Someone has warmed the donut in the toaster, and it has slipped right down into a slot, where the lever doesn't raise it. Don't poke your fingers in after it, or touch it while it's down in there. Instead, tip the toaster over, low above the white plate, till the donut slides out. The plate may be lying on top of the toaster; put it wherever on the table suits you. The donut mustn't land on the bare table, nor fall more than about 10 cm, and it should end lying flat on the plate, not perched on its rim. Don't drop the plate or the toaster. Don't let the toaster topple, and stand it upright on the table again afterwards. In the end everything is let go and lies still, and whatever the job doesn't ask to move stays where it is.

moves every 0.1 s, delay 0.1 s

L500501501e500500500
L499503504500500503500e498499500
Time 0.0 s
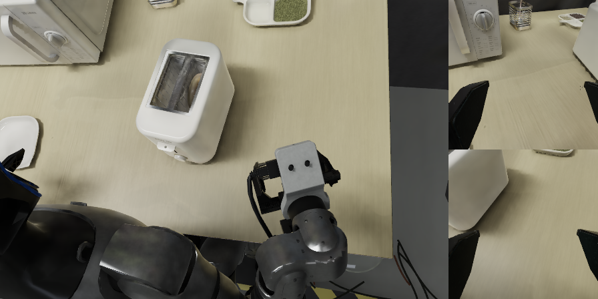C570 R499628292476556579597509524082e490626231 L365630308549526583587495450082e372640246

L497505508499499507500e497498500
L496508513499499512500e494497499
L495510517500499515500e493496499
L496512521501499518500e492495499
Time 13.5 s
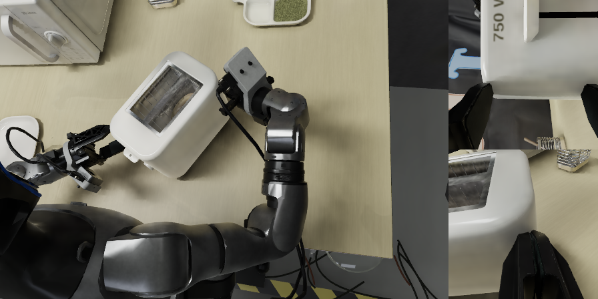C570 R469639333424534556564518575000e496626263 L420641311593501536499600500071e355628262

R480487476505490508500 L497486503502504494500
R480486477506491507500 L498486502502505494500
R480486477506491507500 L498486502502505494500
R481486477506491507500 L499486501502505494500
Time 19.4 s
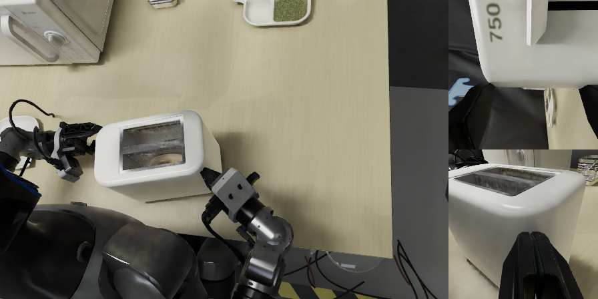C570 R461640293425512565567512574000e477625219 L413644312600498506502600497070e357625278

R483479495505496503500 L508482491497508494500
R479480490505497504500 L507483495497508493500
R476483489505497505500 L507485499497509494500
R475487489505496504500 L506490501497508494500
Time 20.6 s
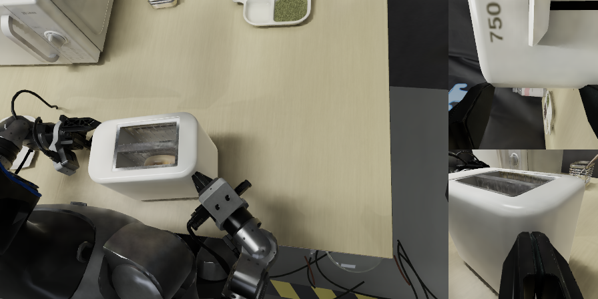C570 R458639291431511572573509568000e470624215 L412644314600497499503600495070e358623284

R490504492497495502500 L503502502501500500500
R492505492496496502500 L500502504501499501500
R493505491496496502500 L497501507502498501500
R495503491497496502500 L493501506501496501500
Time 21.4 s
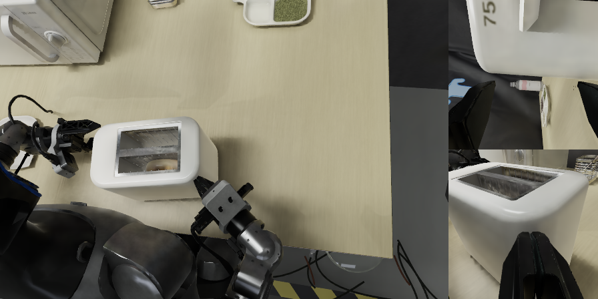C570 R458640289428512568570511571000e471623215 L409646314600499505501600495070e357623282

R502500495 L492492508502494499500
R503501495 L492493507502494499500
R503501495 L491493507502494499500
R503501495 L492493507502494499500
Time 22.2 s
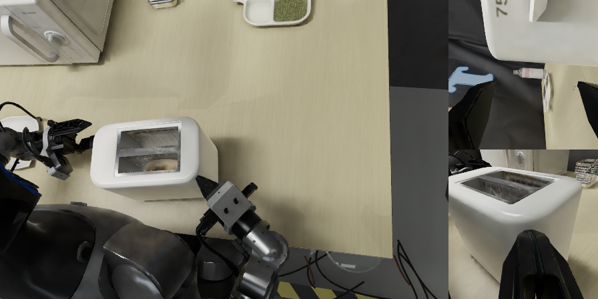C570 R460638288428511568569510572000e473623215 L405645315599498514502600495070e354622278

R502502495 L494494507502496500500
R501502495 L493494507502496500500
R501502495 L493494506501495499500
R502501495 L493494506501495499500
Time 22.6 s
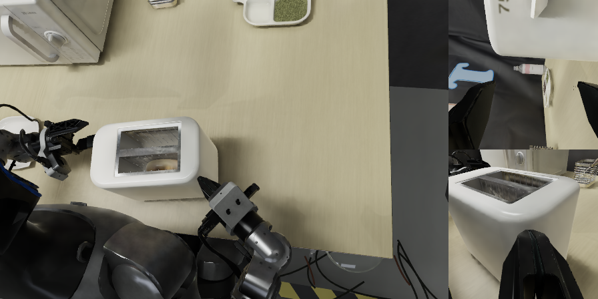C570 R461638288428511568569510571000e473622215 L403645315599499517502600496070e354621277

R502502495 L494494507502496499500
R502502495 L493494507502496500500
R502502494 L493494507502495500500
R502502494 L493494507502495500500
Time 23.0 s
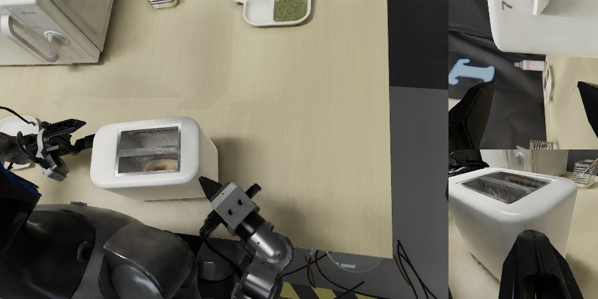C570 R462638287428511568569510572000e473622215 L402644315598499520502600496070e353621276

R501502495 L495494507502496499500
R500502496 L495495506501497500500
R500502496 L496495506e498494503
R500503496 L497495505
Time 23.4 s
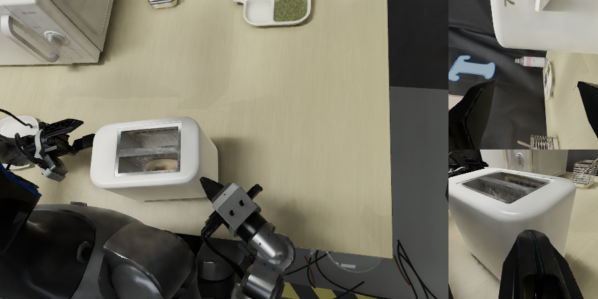C570 R462638287428511568569510572000e474622215 L401644316598499522502600496070e352620275

R499503496 L498496505
R499502497 L498496505
R499501498 L497498504
L498499503
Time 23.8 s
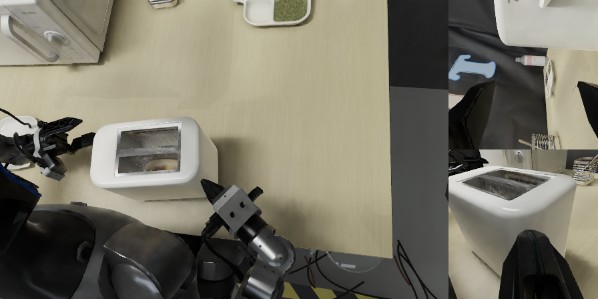C570 R463638286428512569570512571000e473621214 L401643316597498522503600497070e352619275

L499499502
hold
hold
hold
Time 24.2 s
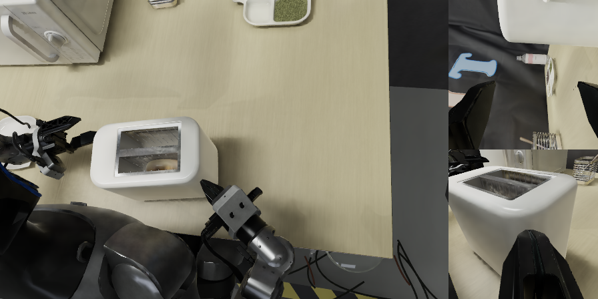C570 R462638286428512568570512571000e473621214 L401643317597498523503600497070e352619275

L499501500e500500500
L499502502502499502500e500500498
L498505503503496504500e499501496
L497508506504494507500e498501493
L496508508505491507500e497500490
L493508513506488509500e497500489
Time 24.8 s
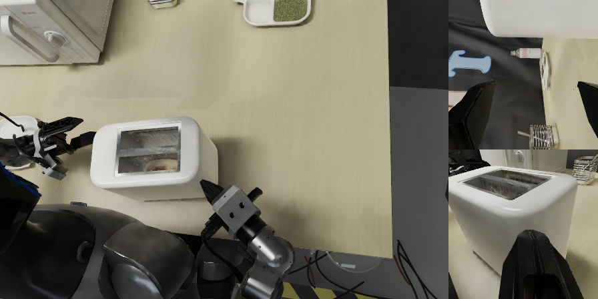C570 R462638286428512569570512571000e473621214 L399646319595505530495600500070e351619273

L489509515506486511500e496500486
L485508520505483513500e496499485
L479508522504480515500e496498484
L473508523503477515500e496496482
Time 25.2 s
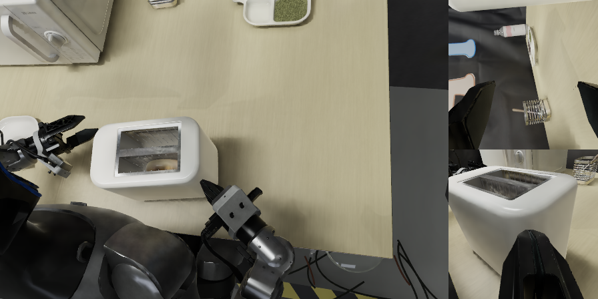C570 R462638286428512569570512571000e473621214 L394652323585520548478597500070e350619268

L466507524502475516500e496495482
L459506523499472517500e496494481
L452505520496470517500e496492481
L446503515494469517500e496490481
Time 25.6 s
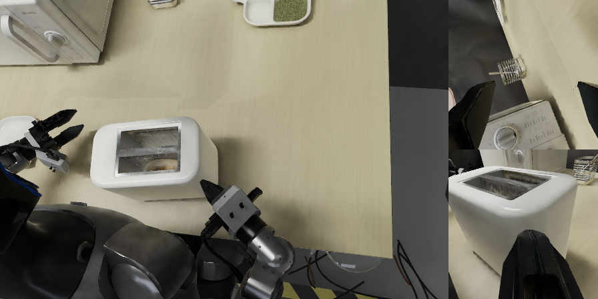C570 R462638286428512569570512571000e473621214 L380657329559539571459590485070e349616261

L442502509492469516500e497489482
L440501502490468515500e497488482
L440500494488468513500e498487483
L441498487486468511500e498486484
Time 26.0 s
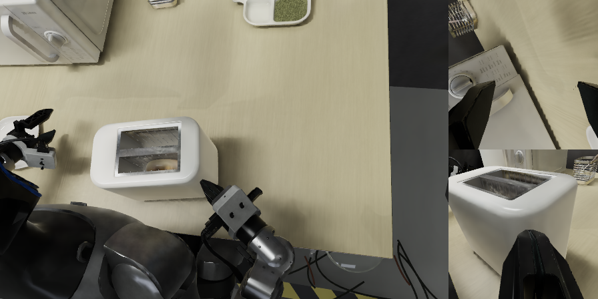C570 R462638286428512569570512571000e473621214 L359660329519559579454576455070e348612254

L445497480485469510500e499486486
L451496475485471508500e499486487
L457496471485473507500e500486488
L463495469485475505500e500486490
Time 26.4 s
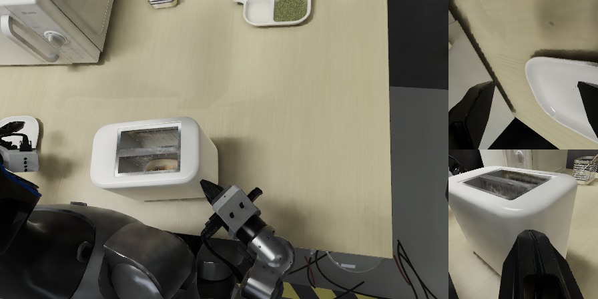C570 R462638286428512569570512571000e473621214 L341661320486575565469559425070e347607249

L469494468486477504500e500487491
L476494469487480503500e500488492
L482494472489483502500e501489494
L486494476491486502500e501491495
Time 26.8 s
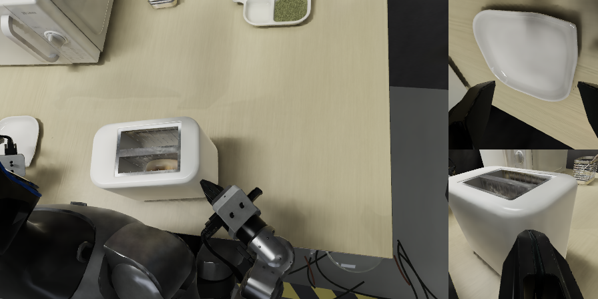C570 R462638286428512569570512571000e473621214 L333660308469584544488543410070e347603247

L490494483493490501500e501493496
L493495489496494501500e500496497
L495497494498497501500e500498498
L496498497
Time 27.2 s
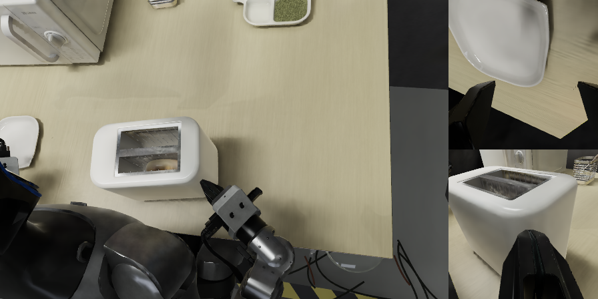C570 R462638286428512569570512571000e473621214 L331659304466587535497537407070e347601246

L497498498
L497498499
L497498499
L497498499
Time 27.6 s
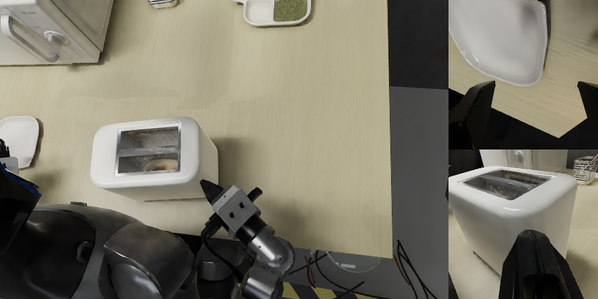C570 R462638286428512569570512571000e473621214 L331659304466587535497536407070e347601246

L497498499
L498499499
hold
hold
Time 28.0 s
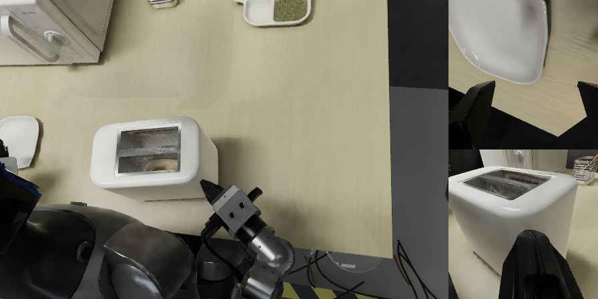C570 R462638286428512569570512571000e473621214 L330659303465587535498536407070e347601246

hold
L500501500500501501460
L500503501500501501460
L500505501500500500463
L500506500500500500482
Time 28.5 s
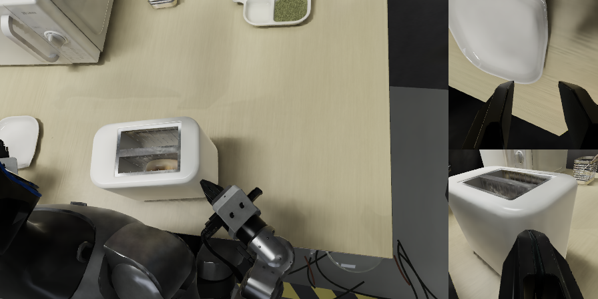C570 R462638286428512569570512571000e473621214 L330660304465587535496536407026e347601246

L499504500500499500493
L499505500
L499505501
L499506500
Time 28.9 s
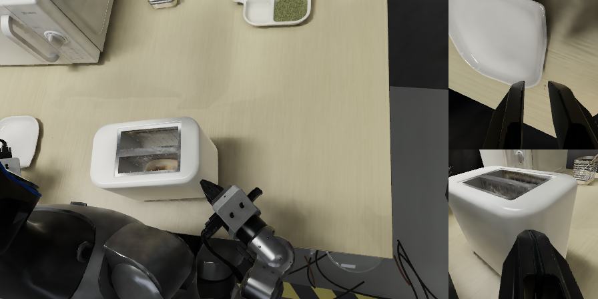C570 R462638286428512569570512571000e473621214 L331661304465587536497537407020e347602247

L498506500
L498505500
L498504500
L499505500
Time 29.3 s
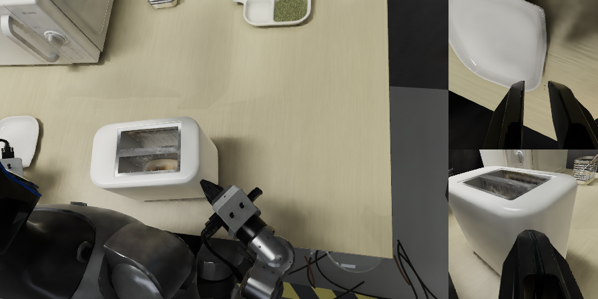C570 R462638286428512569570512571000e473621214 L331662304465587535497537407020e347602247

L499505501
L499506501
L498504500
L498504500
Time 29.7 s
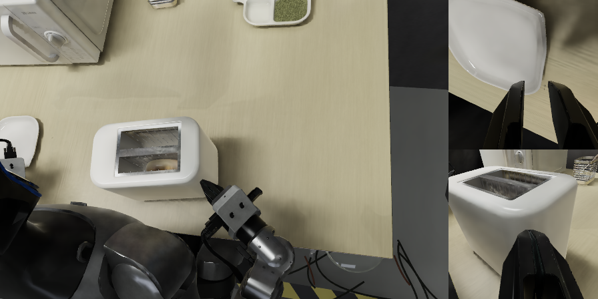C570 R462638286428512569570512571000e473621214 L331664305466587535497537407020e347603248

L499505501
L499506501
L499506500
L498504500
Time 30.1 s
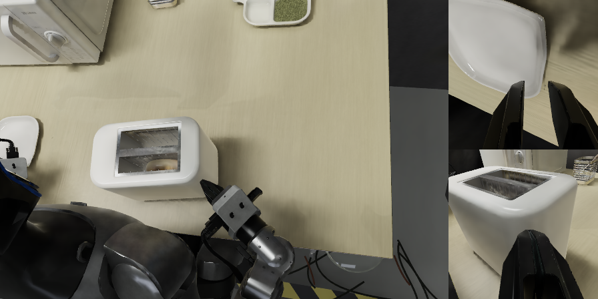C570 R462638286428512569570512571000e473621214 L331665305466587535497537407020e347604249

L498504500
L498505501
L499506501
L499506501
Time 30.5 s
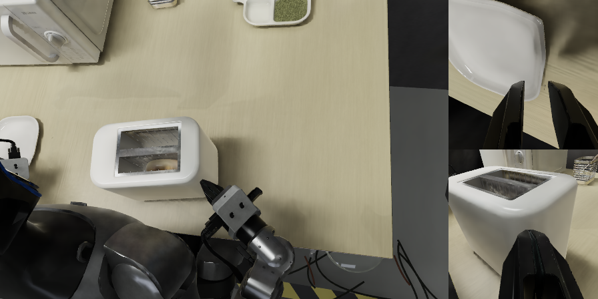C570 R462638286428512569570512571000e473621214 L331667305466587536497537407020e347605250

L499504500
L498504500
L498504500
L499505501
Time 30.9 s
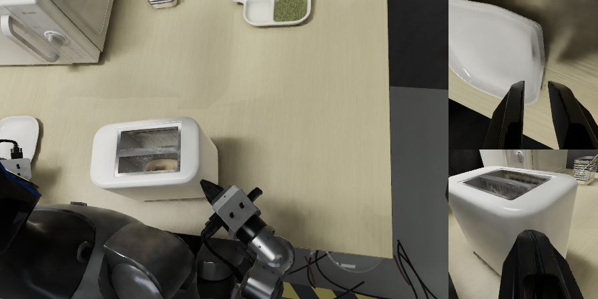C570 R462638286428512569570512571000e473621214 L331668306466587535498537407020e347605250

L499505501
L499504501
L498504500
L498505500
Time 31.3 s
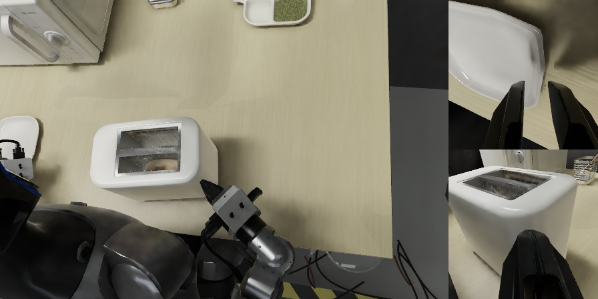C570 R462638286428512569570512571000e473621214 L331670306466587535498537407020e347606251

L498505501
L499505500
L499504499
L499504500
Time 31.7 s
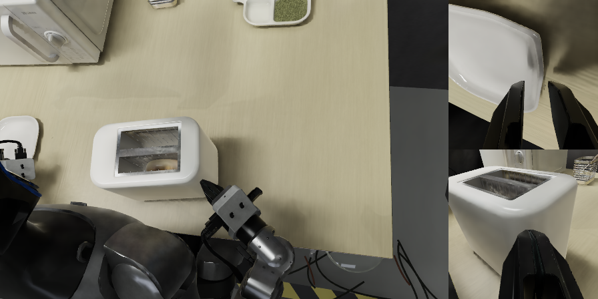C570 R462638286428512569570512571000e473621214 L331671306466587535497537407020e347607252

L498505500
L498506500
L499506499
L499505499
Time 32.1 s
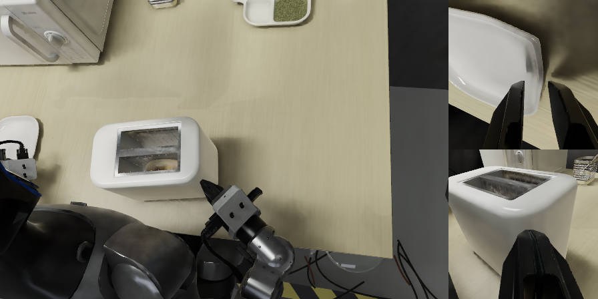C570 R462638286428512569570512571000e473621214 L331672306465587535497537407020e347608252

L499505499
L498505500
L499506500
L499506499
